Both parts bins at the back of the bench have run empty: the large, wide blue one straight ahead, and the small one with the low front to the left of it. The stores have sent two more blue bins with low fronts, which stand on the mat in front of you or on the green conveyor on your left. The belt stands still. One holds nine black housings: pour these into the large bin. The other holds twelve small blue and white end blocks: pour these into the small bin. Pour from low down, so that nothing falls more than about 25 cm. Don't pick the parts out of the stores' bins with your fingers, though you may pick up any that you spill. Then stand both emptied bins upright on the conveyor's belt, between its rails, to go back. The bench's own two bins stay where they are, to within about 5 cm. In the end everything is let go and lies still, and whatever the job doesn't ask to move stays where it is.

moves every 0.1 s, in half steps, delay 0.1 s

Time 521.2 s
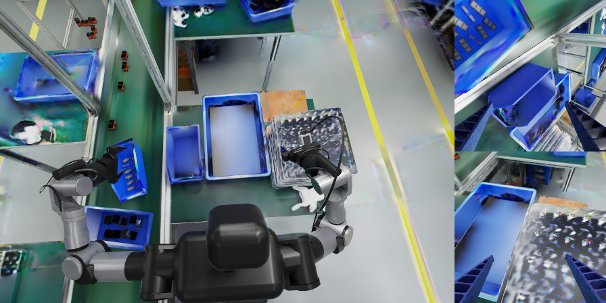C571 R572741347472558576594501534104e606742252 L386747329520577561517436575103e379717228

L495534511480468478500e505508527
L497538512478466477500e507508531
L498538514477462475500e506508533
L499540512475460475500e508508535
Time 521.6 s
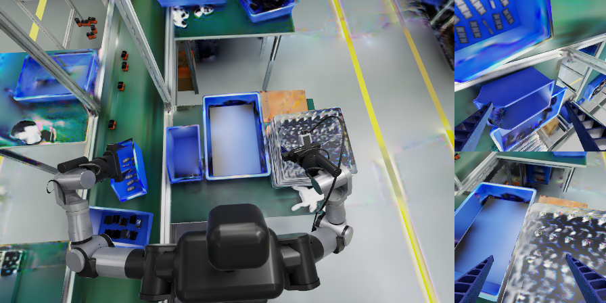C571 R572741347472558576594501534104e606742252 L385754332519582554487448584103e380719234

L501540512475460475500e510506537
L503540510472458477500e510506537
L501542510470454478500e512504540
L503540510472454481500e512502540
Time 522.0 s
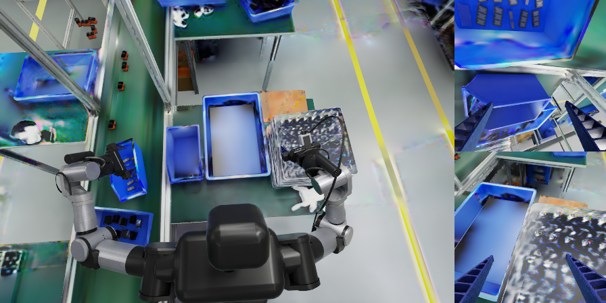C571 R572741347472558576594501534104e606742252 L385762334519588544453469582103e382720241

L503538508472454483500e514500540
L503536506472454485500e513498542
L503532506471452487500e515496542
L504528504473452491500e516494540
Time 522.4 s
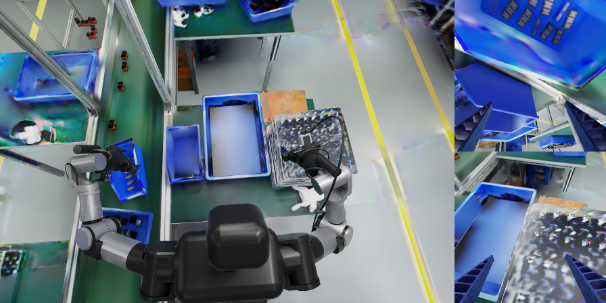C571 R572741347472558576594501534104e606742252 L385769336517593531424492564103e385720249

L502524504475452493500e516492540
L500522502474452495500e516490538
L498518502476454497500e518488538
L496512502478456499500e518486536
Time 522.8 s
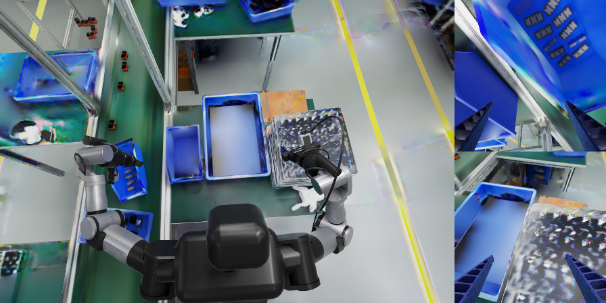C571 R572741347472558576594501534104e606742252 L385774336513597519406506533103e388718257

L496510500480456502500e516486534
L494506499481458504500e517486530
L494504497483462504500e515488528
L492500499487466505500e513488524
